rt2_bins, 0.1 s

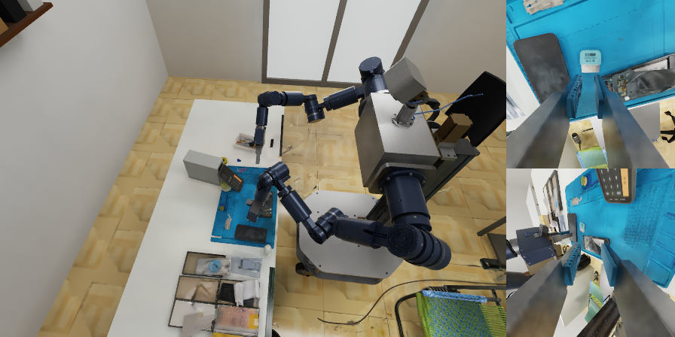R 498 -97 160, 1 74 -67, 0 -67 -74, 26. L 482 149 72, 13 -3 -99, -28 -96 0, 16. Camera 420 710 1197, 7 -59 -80, -99 -12 -1

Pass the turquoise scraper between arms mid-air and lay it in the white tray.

0 126 131 127 128 128 129 183 128 129 126 128 128 128 212
